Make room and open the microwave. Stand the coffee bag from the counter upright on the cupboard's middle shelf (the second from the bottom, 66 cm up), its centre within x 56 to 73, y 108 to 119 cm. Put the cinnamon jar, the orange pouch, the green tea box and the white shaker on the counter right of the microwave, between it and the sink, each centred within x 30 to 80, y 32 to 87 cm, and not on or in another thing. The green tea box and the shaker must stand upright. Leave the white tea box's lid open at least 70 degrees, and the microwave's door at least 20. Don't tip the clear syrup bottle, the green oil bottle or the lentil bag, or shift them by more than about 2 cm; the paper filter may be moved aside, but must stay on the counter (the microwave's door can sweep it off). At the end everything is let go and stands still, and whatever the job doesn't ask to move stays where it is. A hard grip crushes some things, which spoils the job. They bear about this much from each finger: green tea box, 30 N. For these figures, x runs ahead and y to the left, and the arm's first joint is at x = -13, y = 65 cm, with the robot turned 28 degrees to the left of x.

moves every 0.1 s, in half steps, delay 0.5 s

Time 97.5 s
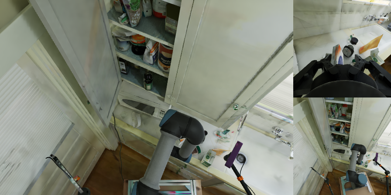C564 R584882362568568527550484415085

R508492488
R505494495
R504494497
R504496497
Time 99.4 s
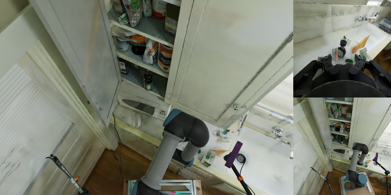C564 R586872355570568523544485412085

R313470637509450506460
R312472639509448506460
R310472640509448506471
R310472640509448506485
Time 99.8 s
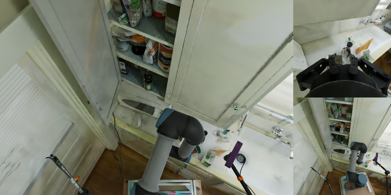C564 R569864366564569534557488418043

R308470640509448506494
R312472639509450506500
R314472639509450506500
R360490638507460507500
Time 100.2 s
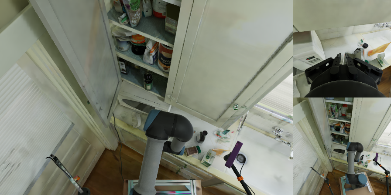C564 R550861381555569548571492430006

R405510637507468505500
R452528618505478503499
R487542598502486502499
R499542567500492500499
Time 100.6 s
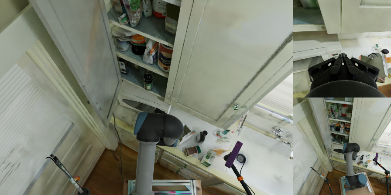C564 R528858397542568560584497446001

R505542544
R505532524
R502524512
R501516506
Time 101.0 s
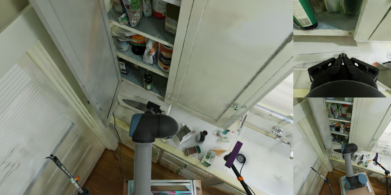C564 R517859414532567567590500457001

R500510502
R500508502
R500506500
R500504500
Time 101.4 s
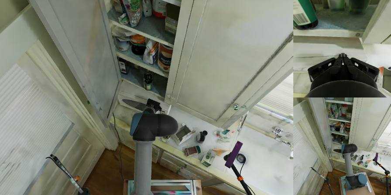C564 R518862418532567567591500458001

hold
hold
hold
hold
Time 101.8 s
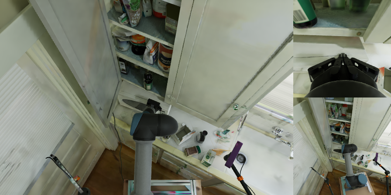C564 R518863418532567567591500458001

hold
R493500483500504500499
R485500466500506500499
R472500440500512500499
R460500420500514500499
R445500399500518500499
R432500385500520500499
R421502379498522502499
R412502375498524502499
R410502385498522502499
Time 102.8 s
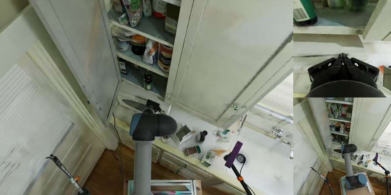C564 R516863414534567567589500455001

R412502395498520500499
R424502415498516500499
R437502431498512500499
R456502452498508500499
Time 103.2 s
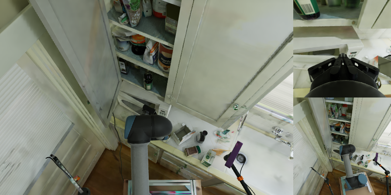C564 R507863400540566563584500446001

R471502467
R484502479
R489502486
R494502489
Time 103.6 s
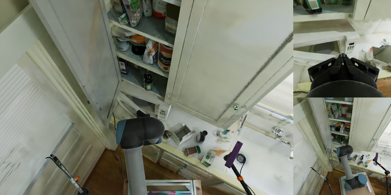C564 R499863391544567560580500441001

R496502491
R496502493
R496502493
R496482491
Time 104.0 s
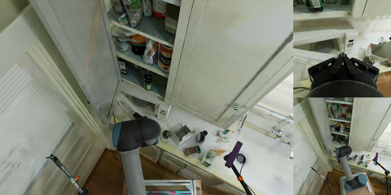C564 R496863388545567559579500439001

R496464491
R498434472489502508540
R501406455483504516540
R502398440476506521540
R507396431470508524540
R506412436474506522540
R505428444477506519540
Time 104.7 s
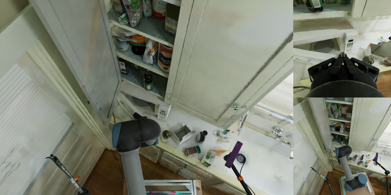C564 R496861387545567558579500439001

R504452460484504513540
R503468473491504508540
R503480483495502505540
R502488489498502502529
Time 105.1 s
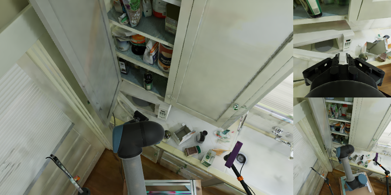C564 R496850381540577550578500437038

R501492494500500502515
R501494496500500500506
R499494496
R500496498
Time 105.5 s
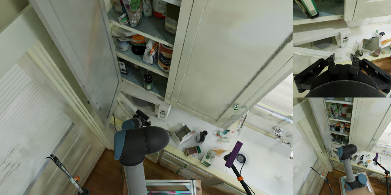C564 R496845376537582544577499436070

hold
hold
hold
hold
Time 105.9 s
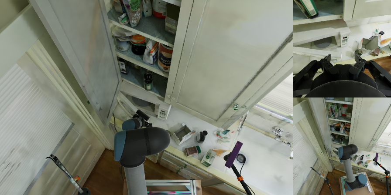C564 R497844376537582544577500436085

hold
hold
hold
hold
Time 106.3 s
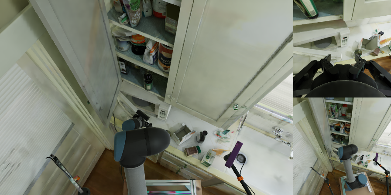C564 R497844375537582544577500436085

hold
hold
hold
hold
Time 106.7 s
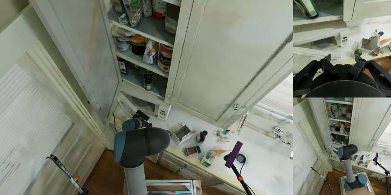C564 R497844375537582544577499436085

hold
hold
hold
hold
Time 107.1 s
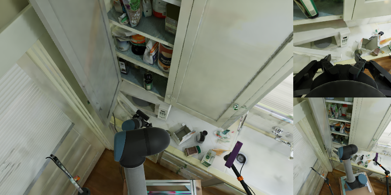C564 R497844375537582544577499436085

done
